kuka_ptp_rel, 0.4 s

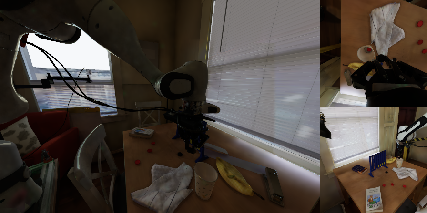R joints -29 25 -4 -106 1 133 -25, 538 -355 177, 0 -2 -100, 14 99 -2, 31. Camera 196 -511 453, 69 69 -24, 71 -71 0

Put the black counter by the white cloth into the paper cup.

PTP_REL {A1 -3.26, A2 5.29, A3 -0.08, A4 5.26, A5 0.81, A6 0.31, A7 -3.94}
GRIP(0.2)
